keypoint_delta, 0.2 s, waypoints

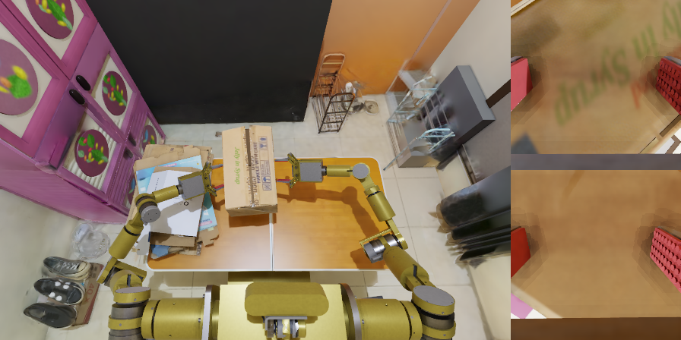R 73 1065 505, -92 34 18, 9 63 -77, 83. L -154 1063 484, 80 36 47, -11 -69 72, 83. Camera 1323, -2 90 43, 100 2 0

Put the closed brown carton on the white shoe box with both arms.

R488498496500507495504502503 L492501497499499502501499503
